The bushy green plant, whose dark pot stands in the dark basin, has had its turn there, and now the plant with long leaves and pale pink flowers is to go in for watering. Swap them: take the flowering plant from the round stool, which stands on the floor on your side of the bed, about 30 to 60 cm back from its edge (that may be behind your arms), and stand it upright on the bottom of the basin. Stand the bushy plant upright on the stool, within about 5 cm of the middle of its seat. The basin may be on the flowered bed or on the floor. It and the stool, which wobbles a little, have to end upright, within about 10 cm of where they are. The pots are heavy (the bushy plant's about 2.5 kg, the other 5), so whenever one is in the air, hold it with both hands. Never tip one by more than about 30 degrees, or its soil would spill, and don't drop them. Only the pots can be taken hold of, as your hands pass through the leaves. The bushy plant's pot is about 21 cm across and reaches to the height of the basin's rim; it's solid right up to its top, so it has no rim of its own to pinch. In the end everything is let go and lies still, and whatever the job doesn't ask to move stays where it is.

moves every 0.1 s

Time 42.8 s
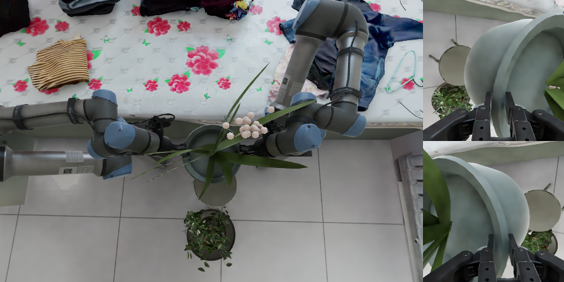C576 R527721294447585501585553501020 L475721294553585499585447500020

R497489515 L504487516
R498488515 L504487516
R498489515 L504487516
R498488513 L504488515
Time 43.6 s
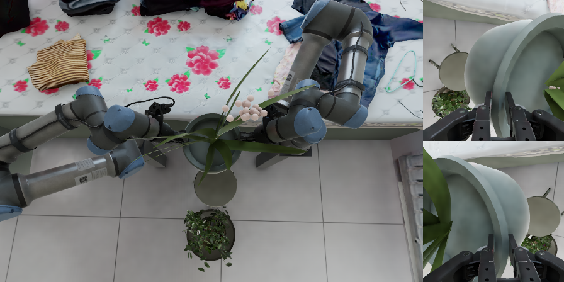C576 R527718305447585501585553501020 L475718306553585499585447500020

R498493516 L504491517
R497494514 L503492515
R497494514 L503492515
R498494515 L504493516
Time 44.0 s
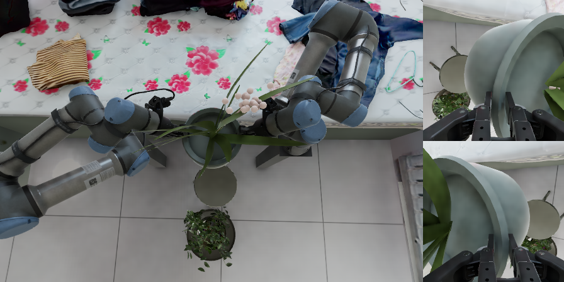C576 R527718311447585501585553501020 L475718311553585499585447500020

R498494516 L504493517
R498495516 L504493517
R498495516 L504493517
R498494515 L504493516
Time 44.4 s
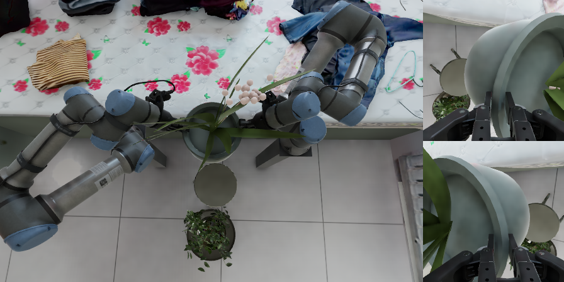C576 R527718317447585501585553501020 L475717317553585499585447500020

R498494514 L504493516
R498494514 L504493516
R498495516 L504493517
R498494516 L504494517
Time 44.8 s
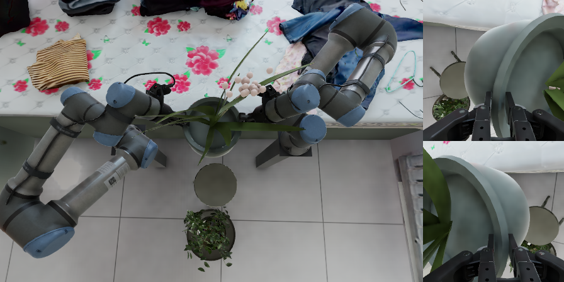C576 R527717322447585501585553500020 L475717323553585499585447500020

R498494516 L504494517
R498494514 L504494515
R498494515 L504494516
R498494515 L504494516
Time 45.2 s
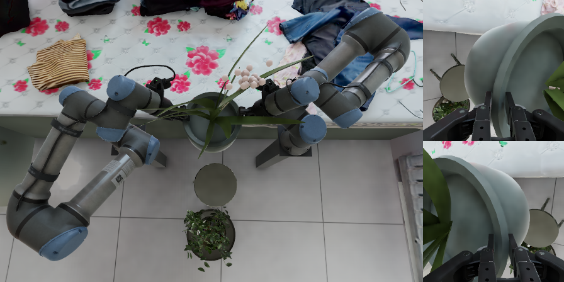C576 R527717328447585500585553500020 L476717328554584499584446500020

R498494516 L504494518
R497494516 L503494517
R497494516 L503495517
R498494515 L504495516
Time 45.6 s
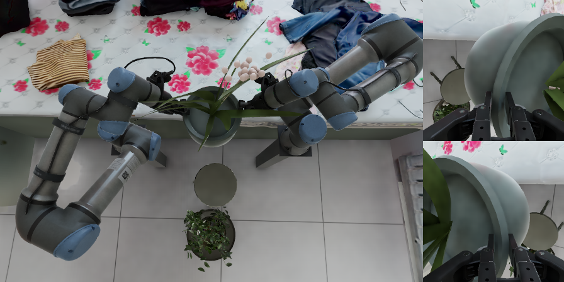C576 R527717334448585500585552500020 L475717334554584499584446500020

R498494514 L504495515
R498494515 L504494516
R497494516 L503494518
R498494516 L504494518
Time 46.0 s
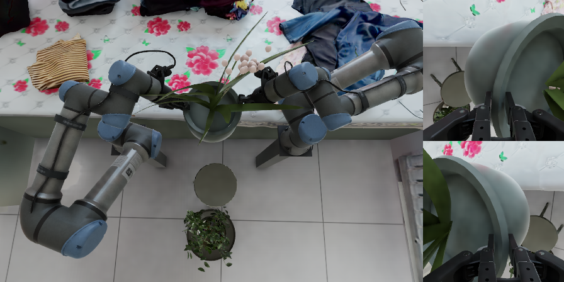C576 R527717339448585500585552500020 L475717340554584499584446500020

R498494516 L504495518
R498494515 L504495516
R497493515 L504494517
R497493515 L504494517
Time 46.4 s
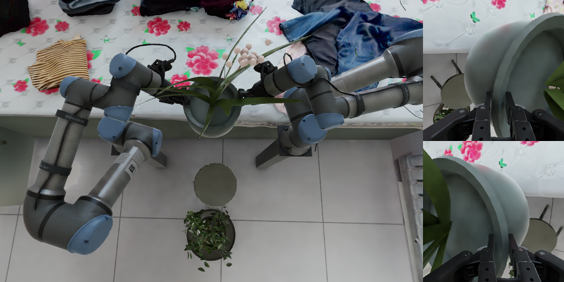C576 R527717345448585500585552500020 L476717345554584499584446500020

R497492516 L504494518
R497492516 L504494518
R497491516 L504494518
R497492515 L504494517
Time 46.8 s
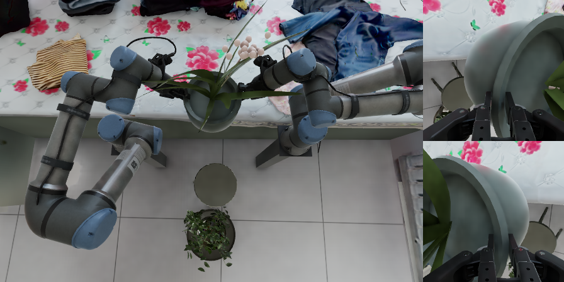C576 R527717351448585500585552500020 L476716351554584499584446500020

R497492515 L504495517
R497492516 L504495518
R497492517 L504495519
R497492517 L504494519
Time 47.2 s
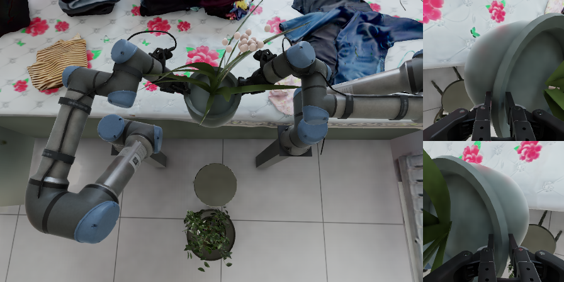C576 R527717357448585500585552500020 L476716357554584499584446500020

R497491516 L503494518
R497491515 L504494517
R496492515 L503495517
R496493516 L503496518
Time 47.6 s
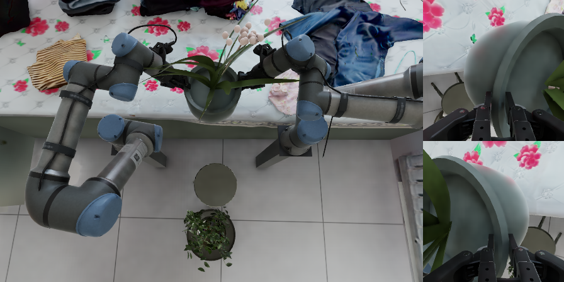C576 R527717362448585500585552500020 L476716363554584499584446500020

R496492517 L503495519
R497492517 L504495519
R497491517 L504495519
R497492515 L504495517
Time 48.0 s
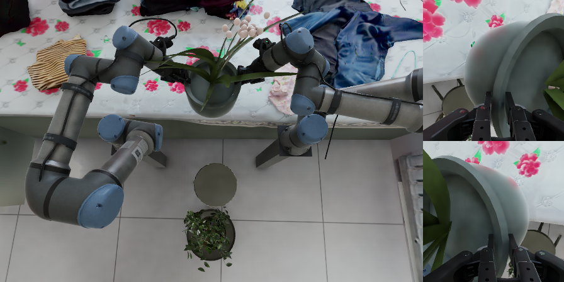C576 R527717368448585500585552499020 L476716369554584499584446500020

R496492515 L503495517
R496492516 L503495517
R496492518 L503495519
R497492517 L504495519
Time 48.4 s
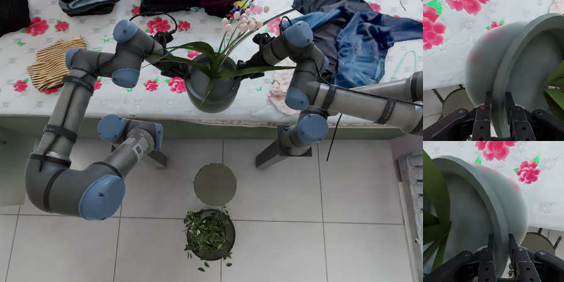C576 R527717374448585500585552499020 L476716374554584499584446500020

R497492517 L504496519
R497492516 L504496517
R496492516 L503496517
R496493516 L503496518
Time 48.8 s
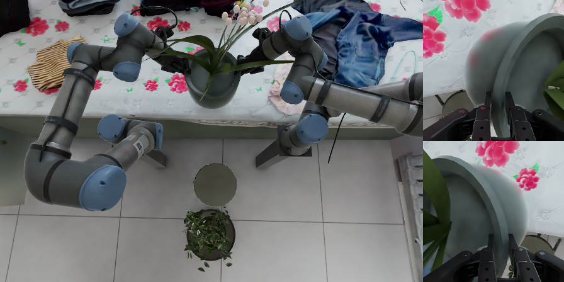C576 R527717379448585500585552499020 L476716380554584499584446500020

R496493517 L503497519
R497493517 L504497519
R497493517 L503497518
R496493516 L503497517
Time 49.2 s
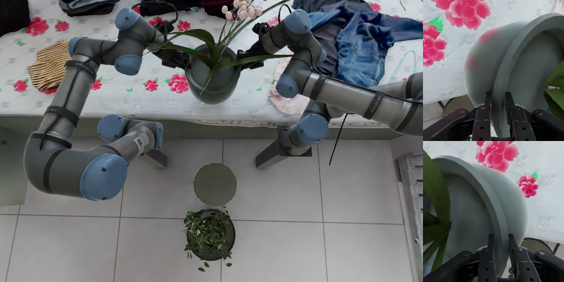C576 R527717385448585500585552499020 L476717386554584499584446500020

R496498513 L503501514
R496502510 L503505511
R496504507 L503507508
R496503505 L503507506
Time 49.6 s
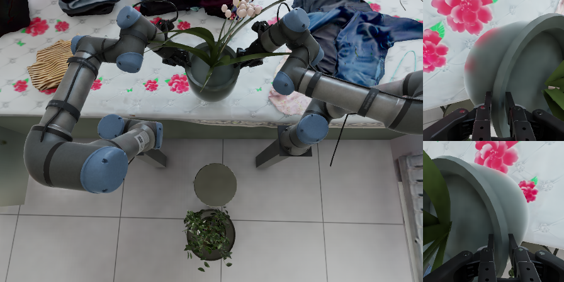C576 R527720388448585500585552499020 L476720389554584499584446500020

R496502505 L503505506
R496501505 L503505506
R496501505 L503504506
R497500504 L503504505
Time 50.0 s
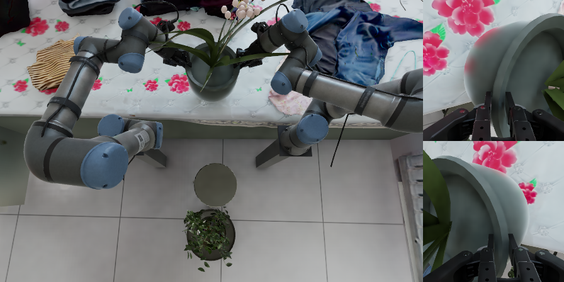C576 R527723390448585500585552499020 L476722391554584499584446500020

R496500504 L503503505
R496499503 L503502504
R496499503 L502502503
R496498501 L503501502
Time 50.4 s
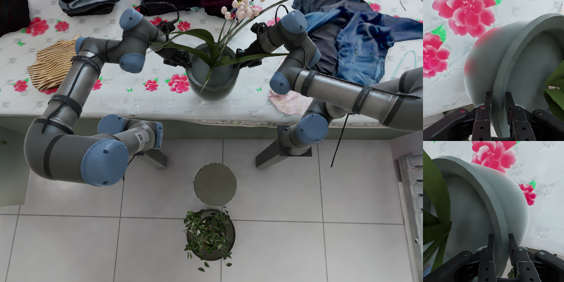C576 R527725391448585500585552499020 L476724391554584499584446500020

R496498501 L503501502
R496498501 L503501502
R496498501 L503501501
R496497500 L503500501
